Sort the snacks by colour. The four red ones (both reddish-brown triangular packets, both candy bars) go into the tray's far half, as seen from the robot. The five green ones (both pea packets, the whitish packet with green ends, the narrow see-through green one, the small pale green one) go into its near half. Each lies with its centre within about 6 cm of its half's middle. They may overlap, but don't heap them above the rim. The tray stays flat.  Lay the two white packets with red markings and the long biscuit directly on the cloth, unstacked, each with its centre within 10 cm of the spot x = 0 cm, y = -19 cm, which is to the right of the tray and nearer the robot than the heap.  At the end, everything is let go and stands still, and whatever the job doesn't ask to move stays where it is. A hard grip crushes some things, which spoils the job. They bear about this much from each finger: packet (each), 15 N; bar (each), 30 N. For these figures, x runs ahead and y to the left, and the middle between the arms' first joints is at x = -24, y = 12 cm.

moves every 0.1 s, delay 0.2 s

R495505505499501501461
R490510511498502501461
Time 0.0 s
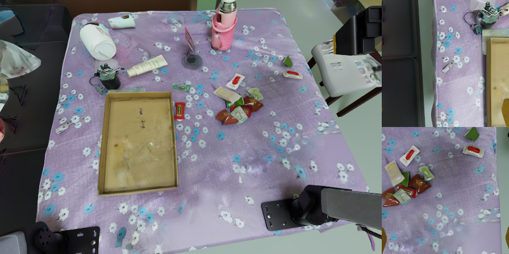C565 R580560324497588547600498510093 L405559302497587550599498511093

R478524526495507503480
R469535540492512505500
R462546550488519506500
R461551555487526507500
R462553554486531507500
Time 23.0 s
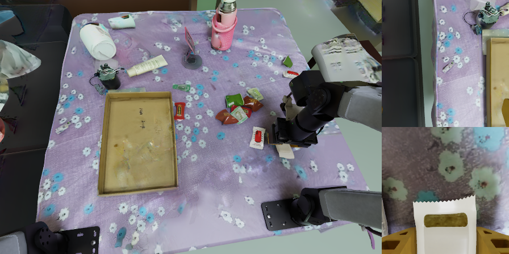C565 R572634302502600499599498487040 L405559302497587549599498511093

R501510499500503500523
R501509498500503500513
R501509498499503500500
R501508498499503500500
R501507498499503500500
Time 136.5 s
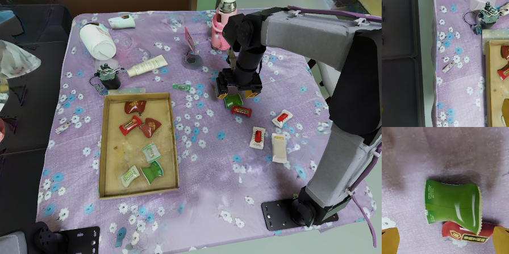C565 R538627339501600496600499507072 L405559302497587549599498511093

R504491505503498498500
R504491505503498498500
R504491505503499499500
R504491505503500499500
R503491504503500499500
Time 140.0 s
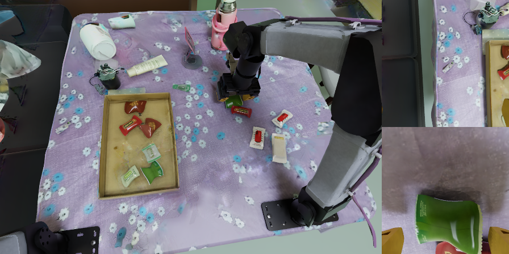C565 R539633340502600500600498509063 L405559302497587549599498511093

R501511500499500500495
R500503502500500500495
R501500502501500500495
R501500502500500500495
R502500501500500500495
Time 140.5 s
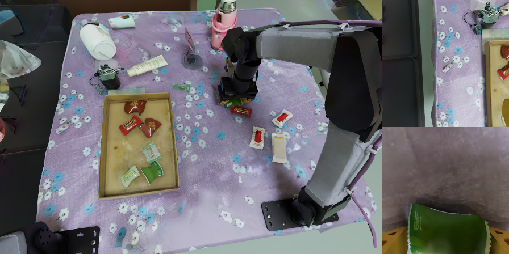C565 R539636340502600498600498509054 L405559302497587549599498511093

R502500501500500500495
R501500501500500500495
R501500501500500500495
R501500501500500500495
R501500501500500500509
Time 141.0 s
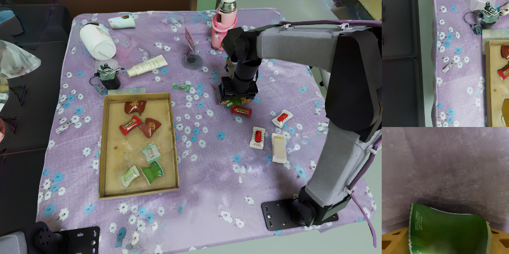C565 R539636340502600498600498509050 L405559302497587549599498511093

R500496502501500500500
R499491503502500500500
R498476506507500502500
R496462510512500504500
R495453511514500505500
R495448512516500506500
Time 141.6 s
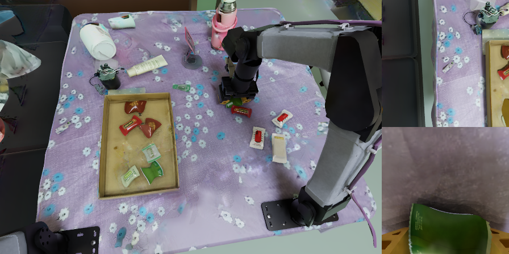C565 R539635340502600499600499509050 L405559302497587549599498511093

R496460509512500505500
R497474506508500503500
R498484504505500502500
R498485504504500502500
R499486503504500501500
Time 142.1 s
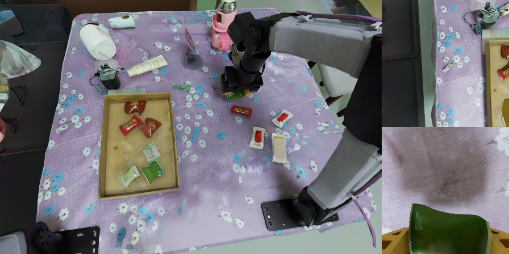C565 R539626342498600509600502509050 L405559302497587549599498511093

R498485504504500502500
R498486504505500502500
R498487504504500501500
R499490503503500501500
R499496501
R499499501
hold
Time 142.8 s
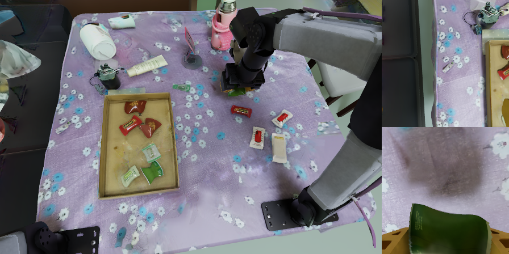C565 R538623343496599512600503509050 L405559302497587549599498511093

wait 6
R492498495500498500500
R484496490
R465490477499493499500
R447484464499489498500
R434481453498484497500
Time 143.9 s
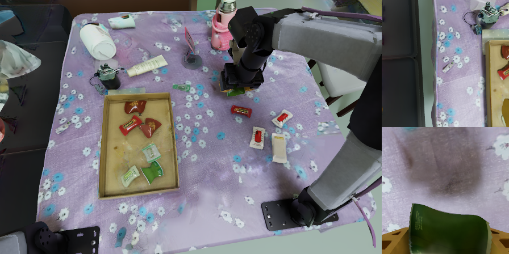C565 R535622342496599513599502512050 L405559302497587549599498511093

R433481446496483495500
R436485444494481494500
R439491444493480492500
R441503443491479489500
R442515442490478486500
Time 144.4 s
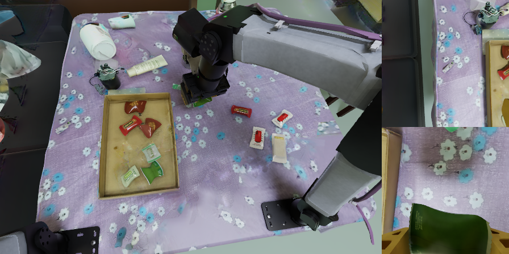C565 R502609324490598515591502542050 L405559302497587549599498511093

R444521441490477486500
R445521442492477488500
R445521444496477495500
R444522445498477501500
R456540454497480499500
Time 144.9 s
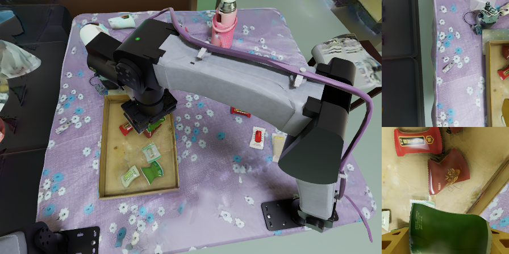C565 R471609303489599510572500569050 L405559302497587549599498511093

R461557466496483496500
R476569482494488492500
R487571491493492489500
R496556496494496490500
R497540496494497493500
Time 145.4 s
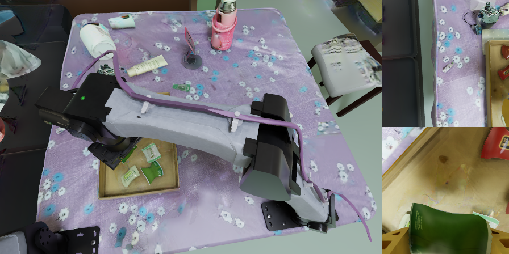C565 R459623290493599507556498583050 L405559302497587549599498511093

R500528495495498495500
R501524494495498495500
R504526494495499494500
R505527493495499494500
R507527493494499493517
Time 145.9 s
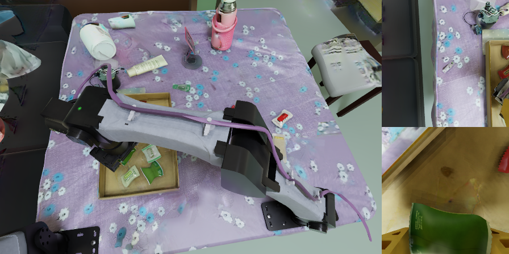C565 R456627291493600507555498583050 L405559302497587549599498511093

R507526493494499493517
R507526493494499493510
R509526492494499493500
R509525492494499493500
R509522493495499494500
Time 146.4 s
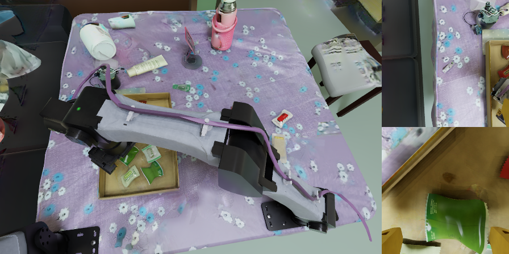C565 R456629291494600507555498583067 L405559302497587549599498511093

R508517494496499495500
R507514494496500496500
R507513494496500496500
R506511494497500497500
R503502497
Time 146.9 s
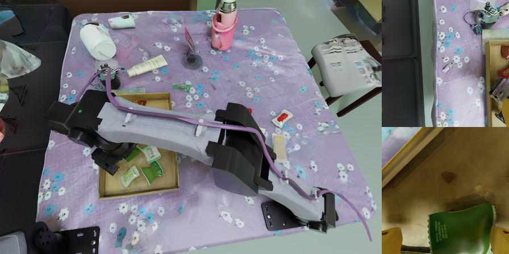C565 R457633290498600503554499584067 L405559302497587549599498511093

R502500498
R502500500
R503500501
R503500501
R503499500
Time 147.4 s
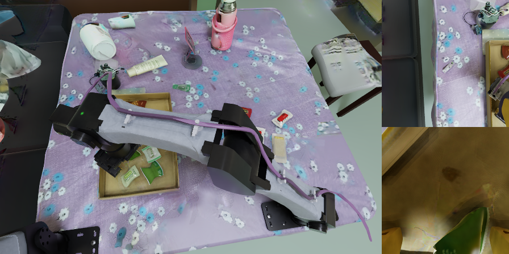C565 R458634290498600502555499584067 L405559302497587549599498511093

R502500500
R502500500
R503500501
R503500501
R503500501
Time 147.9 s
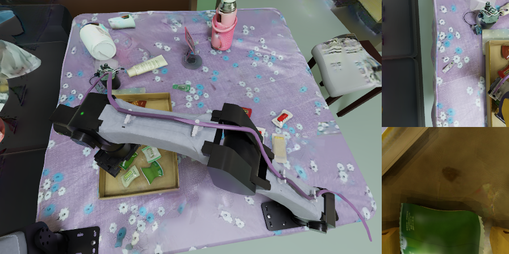C565 R458634290498600502555499584067 L405559302497587549599498511093

R502494500
R502488500501500502500
R502472500503500506500
R502456501504500509500
R511440507504499509500
R515424515506499511500
R536428525504496503479
R557441537501495495479
R573461543501493494489
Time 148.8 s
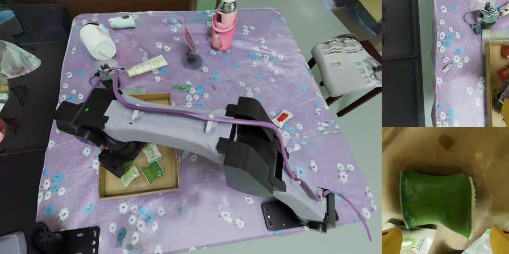C565 R464625289497600500553501585057 L405559302497587549599498511093

R583477542501491495500
R582478538503488500500
R568472542507486508500
R559471547510484513500
R558475550511484513500
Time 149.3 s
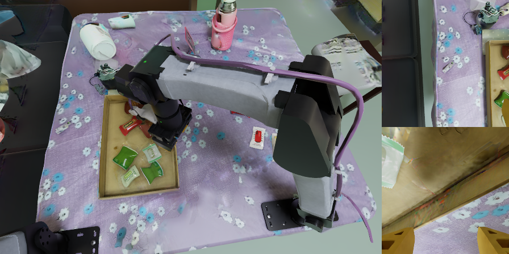C565 R499622303513599490548502588047 L405559302497587549599498511093

R560480551511484511500
R561482551511483510500
R562485550512483509500
R563486550512484508500
R553490544513485506500
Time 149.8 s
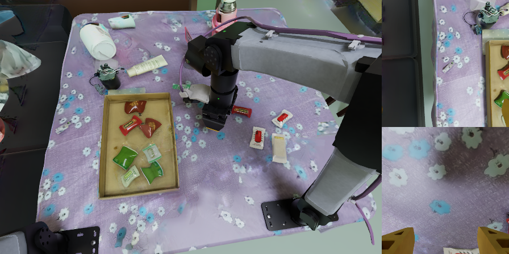C565 R528622317507599489538508592047 L405559302497587549599498511093

R544494540513486505500
R525496530513488504500
R513495525513491503500
R503491521513493502500
R501488519513496502500
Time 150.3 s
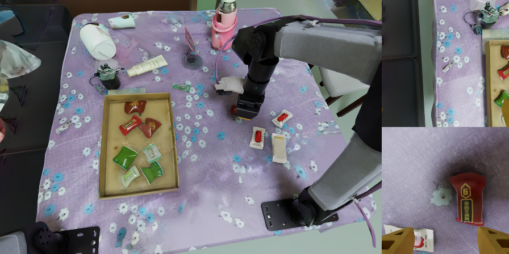C565 R546626326503599489527510596047 L405559302497587549599498511093

R501486519512498501500
R502485517511499501500
R502484517511500501500
R502484517511500501500
R502484515510500501500
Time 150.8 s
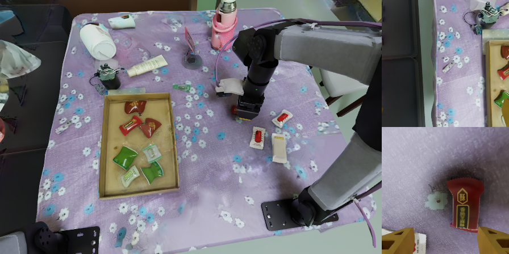C565 R546628327503600491524508597047 L405559302497587549599498511093

R501486512508500500500
R501491508505500499500
R501496505
R500498504
R499498503
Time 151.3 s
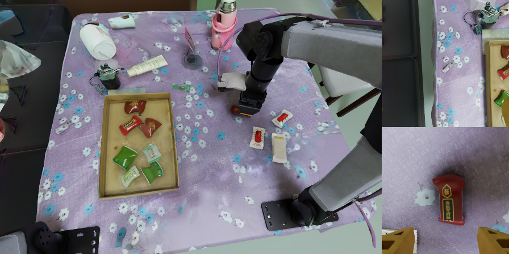C565 R546624330502600498523501597047 L405559302497587549599498511093

R498498503
R498499502
hold
hold
hold
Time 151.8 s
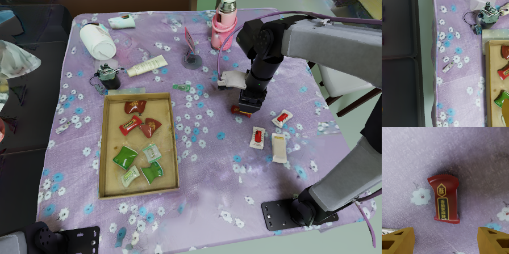C565 R546623331502600500523500597047 L405559302497587549599498511093

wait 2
R500507499
R500512499
R500523499500499500500
R501534497
R502539494497499499500
R502538496497499499500
R502532497497499499500
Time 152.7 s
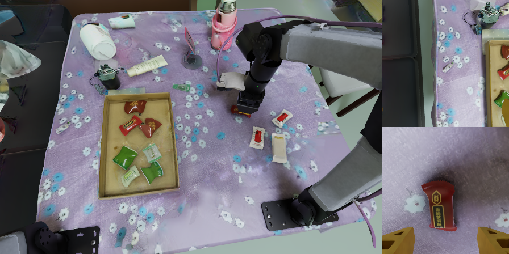C565 R546628332501600502523497597047 L405559302497587549599498511093

R502526495497499499500
R503520494497499499495
R503518493496499499495
R504517492496499499495
R504516491495498498495
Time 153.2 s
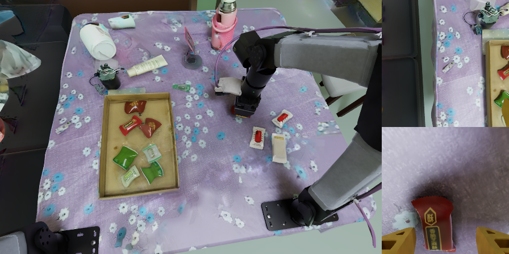C565 R545632333500600504523496597042 L405559302497587549599498511093

R505516490495499498495
R505516490495499498495
R504514491495499498495
R503509494497499499495
R501503498499500500495
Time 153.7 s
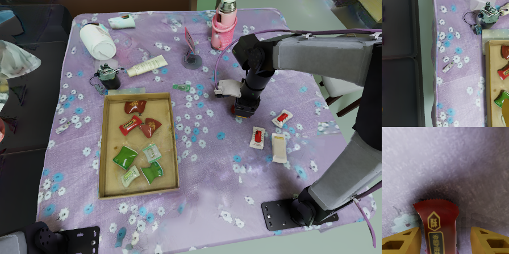C565 R546636331501600501522499597033 L405559302497587549599498511093

R501501499500500500495
R501501498499500500495
R501501498499500500495
R501501498499500500495
R501501498499500500495
